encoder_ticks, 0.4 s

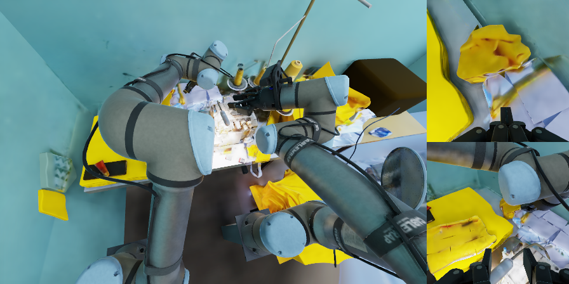R joints -87 -73 -133 -20 127 -32, 449 -202 326, 54 63 -56, 76 -65 0, 42. L joints -112 -136 -62 -68 120 -80, 736 -52 134, 27 45 -85, 85 -53 -1, 0. Camera 69 4 740, 46 -19 -86, -22 -97 10
1057,1212,534,1817,3491,1679,42,768,502,1344,1271,3416,1137,0

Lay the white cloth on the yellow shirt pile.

1057,1212,534,1817,3491,1679,42,816,550,1253,1394,3298,1181,15
